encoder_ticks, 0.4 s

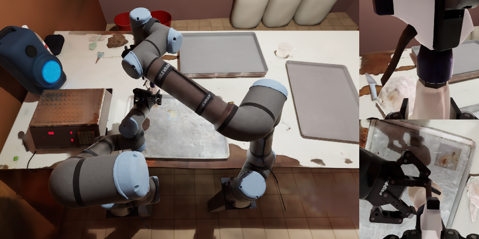R joints -37 -110 -58 -102 90 -49, 487 112 384, 0 0 -100, 98 19 0, 22. L joints -85 -86 -147 31 68 8, 494 113 287, 89 -30 -34, -32 -95 0, 52. Camera -132 17 1069, 49 -3 -87, -6 -100 0
1623,798,1383,889,3072,1492,22,1078,1072,378,2401,2819,2141,52

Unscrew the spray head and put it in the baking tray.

1622,786,1442,841,3072,1494,0,1078,1072,378,2401,2819,2141,13
